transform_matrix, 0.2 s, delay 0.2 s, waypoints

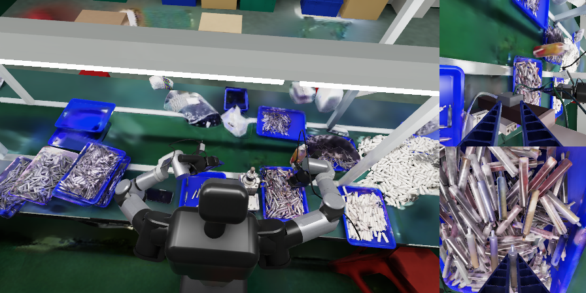R 370 -430 84, 3 19 -98, 17 -97 -18, 10. L 406 -11 261, 43 -65 -62, 5 -67 74, 27. Camera -183 -10 1378, 53 1 -85, 6 -100 3
right matrix: 0.985 0.167 0.033 0.370 0.158 -0.970 0.186 -0.430 0.063 -0.179 -0.982 0.084; gripper: 0.010
left matrix: 0.901 0.049 0.431 0.406 0.349 -0.671 -0.654 -0.011 0.257 0.740 -0.622 0.261; gripper: 0.027

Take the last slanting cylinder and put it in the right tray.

right matrix: 0.986 0.165 0.036 0.371 0.156 -0.970 0.188 -0.430 0.066 -0.180 -0.981 0.076; gripper: 0.000
left matrix: 0.901 0.056 0.431 0.406 0.353 -0.671 -0.652 -0.011 0.252 0.740 -0.624 0.261
